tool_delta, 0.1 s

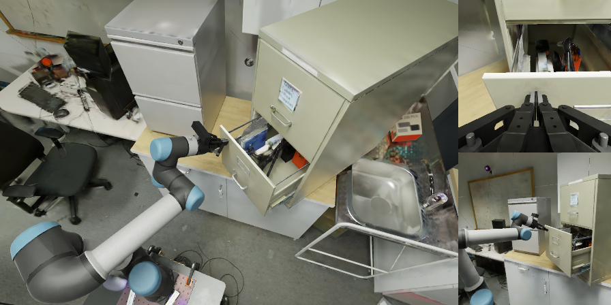R -23 745 568, 72 50 48, 55 0 -83, 1. Camera 1150, 0 82 57, 100 0 0

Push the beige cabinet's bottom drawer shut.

R510500517500500500499
